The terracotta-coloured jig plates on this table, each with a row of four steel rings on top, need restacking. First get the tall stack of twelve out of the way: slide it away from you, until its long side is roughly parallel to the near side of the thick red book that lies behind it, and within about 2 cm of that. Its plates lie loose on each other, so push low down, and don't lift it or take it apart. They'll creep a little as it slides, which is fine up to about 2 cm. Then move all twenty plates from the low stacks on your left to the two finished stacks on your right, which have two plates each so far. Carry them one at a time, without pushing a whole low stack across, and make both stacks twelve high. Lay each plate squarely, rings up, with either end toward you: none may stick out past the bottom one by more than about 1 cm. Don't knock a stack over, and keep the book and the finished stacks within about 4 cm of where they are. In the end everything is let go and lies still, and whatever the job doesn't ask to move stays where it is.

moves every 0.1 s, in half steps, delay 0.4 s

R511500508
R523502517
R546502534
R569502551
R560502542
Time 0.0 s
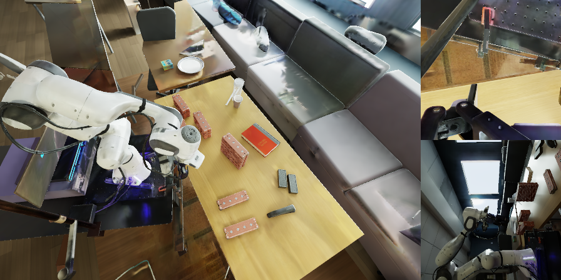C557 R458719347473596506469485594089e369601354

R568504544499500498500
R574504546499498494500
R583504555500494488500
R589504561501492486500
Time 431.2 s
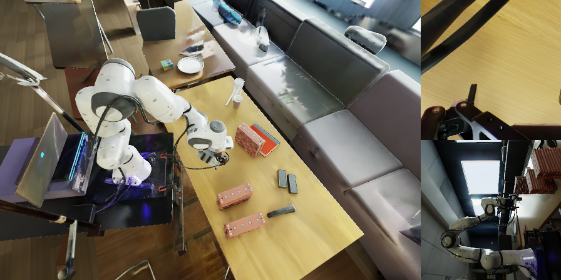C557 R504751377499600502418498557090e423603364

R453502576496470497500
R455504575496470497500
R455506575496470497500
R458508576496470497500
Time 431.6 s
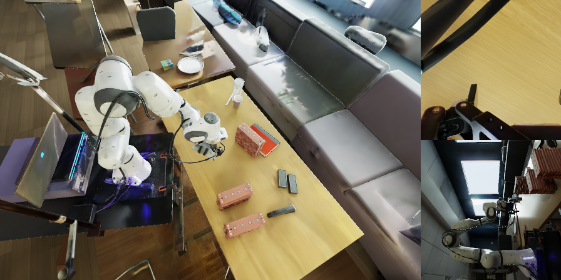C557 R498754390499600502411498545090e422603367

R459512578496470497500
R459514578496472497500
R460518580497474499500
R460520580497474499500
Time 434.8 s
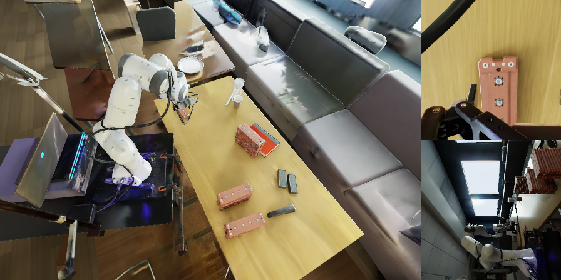C557 R446776494498600503413500451090e431628412

R500518537492502493500
R499516530492502493500
R498514526492502493500
R500514521492502493500
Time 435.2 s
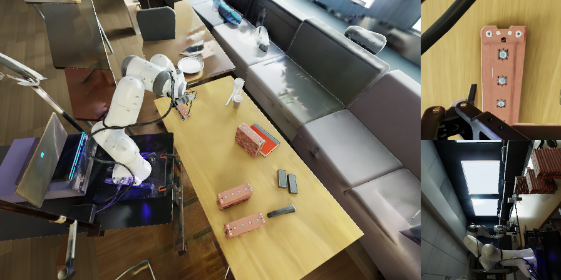C557 R442779503497600503414499448090e430634417

R503514517492502493500
R505514513493502492500
R505512513493502492500
R506512510493502492500
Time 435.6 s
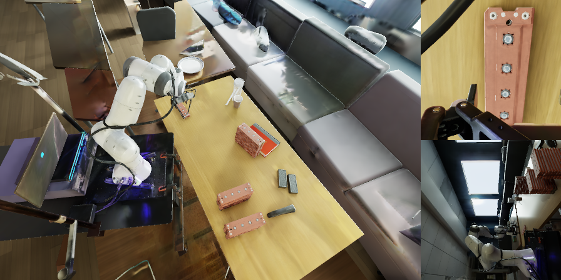C557 R441781508497600503414499448090e430637420

R507510505492502493500
R510508501492502493500
R511506499492502493500
R511504496493502492500
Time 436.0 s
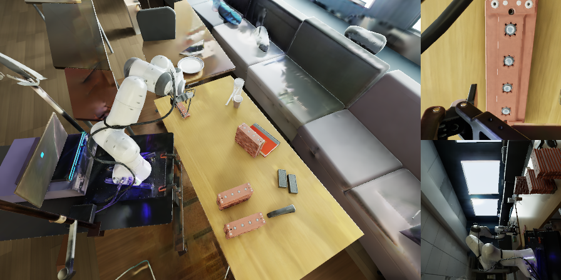C557 R439782510497600503414499448090e430639421

R510502494493502492500
R509502495493502492500
R509502495493500492500
R508502498494500494500
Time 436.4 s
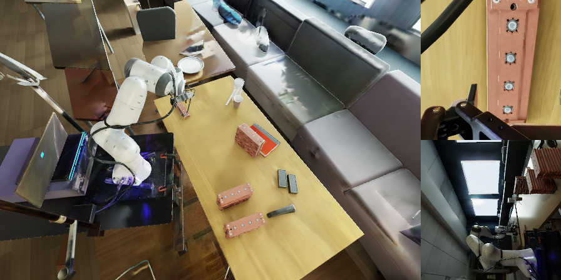C557 R439783511496600503414499448090e430640422

R504502500
hold
hold
hold
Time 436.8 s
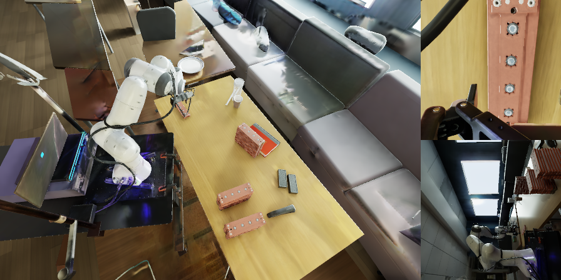C557 R440783511499600500414500449090e429640423

hold
hold
hold
R500518500
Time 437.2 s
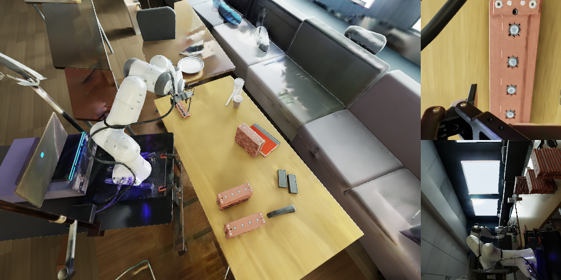C557 R441784511500600500414500449090e429641424

R500536500501498502500
R501556502
R500568504
R500558509
R501546513
R500524516
R500510516506498499500
R501502513506498499500
